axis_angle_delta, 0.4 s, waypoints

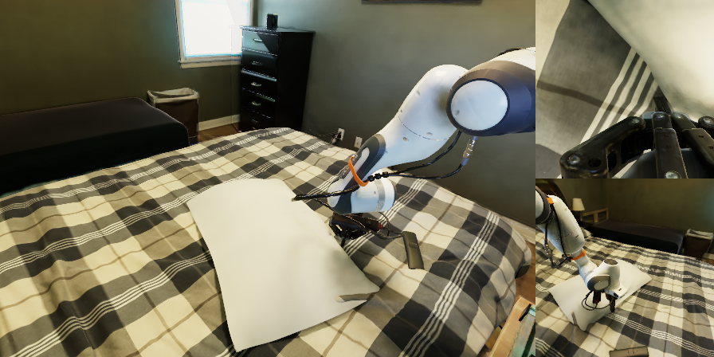R 555 -135 67, 1 0 -100, 84 55 0, 0. Camera 189 553 747, 65 -56 -51, -63 -78 6

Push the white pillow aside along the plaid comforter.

position: -1.0 2.2 0.8; rotation: 0.05 0.36 -0.93 1.1; gripper: 0.0
